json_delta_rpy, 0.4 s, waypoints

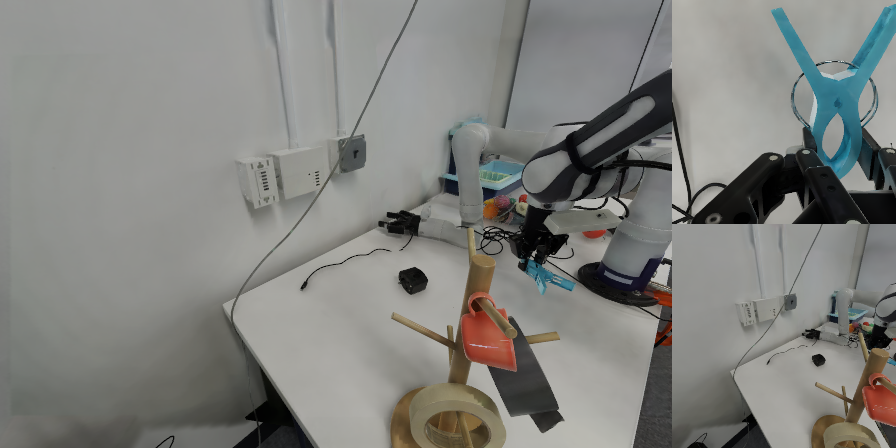R 591 -265 76, -1 0 -100, 57 82 -1, 34. Camera 442 468 517, 71 -54 -45, -63 -77 -6

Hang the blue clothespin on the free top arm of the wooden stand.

{"arm": {"position": {"x": 3.4, "y": 52.4, "z": 60.2}, "rotation": {"roll": 9.2, "pitch": -13.5, "yaw": 20.8}, "grip": 0.00}}
